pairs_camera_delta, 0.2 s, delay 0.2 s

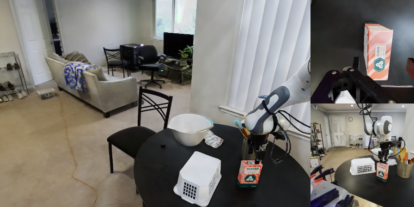R 514 285 1070, 3 91 40, 0 41 -91, 75. Camera 904, -1 -91 -41

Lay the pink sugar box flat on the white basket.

position x=-2 y=+1 z=-2 rotation rx=+0.7 ry=-1.2 rz=+1.2 grip=-1
